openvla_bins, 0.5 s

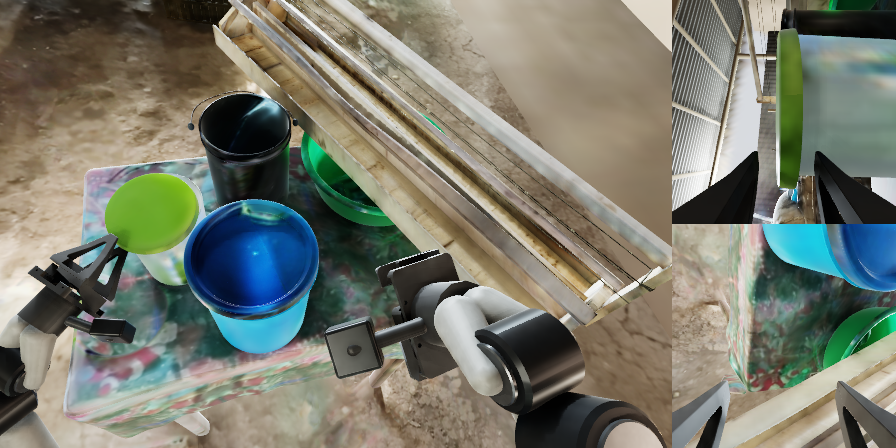R 72 99 459, -26 18 95, -30 -95 9, 67. L -324 35 588, 50 -74 46, -6 50 86, 36. Base. Camera 711, 11 -55 -83

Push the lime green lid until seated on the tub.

128 128 128 128 128 128 191 123 133 122 128 127 126 79 128 128 128
